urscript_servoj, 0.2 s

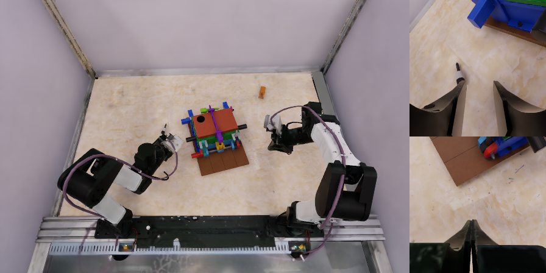R joints -7 81 56 -58 -48 -80, 263 -234 116, 19 73 -66, 97 -25 0, 0. L joints -28 92 13 65 -3 31, 334 154 61, 88 -42 -25, -48 -71 -51, 33. Camera -159 -17 945, 49 3 -87, 0 -100 -3
servoj([-0.1279, 1.4107, 0.9821, -1.0068, -0.8321, -1.3951]) # right
rq_move(255) # right
servoj([-0.4969, 1.6127, 0.2291, 1.1367, -0.0491, 0.5444]) # left
rq_move(158) # left

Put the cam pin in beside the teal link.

servoj([-0.1324, 1.4178, 0.9842, -1.0214, -0.8444, -1.4273]) # right
servoj([-0.4533, 1.5598, 0.3008, 0.9756, -0.1061, 0.3130]) # left
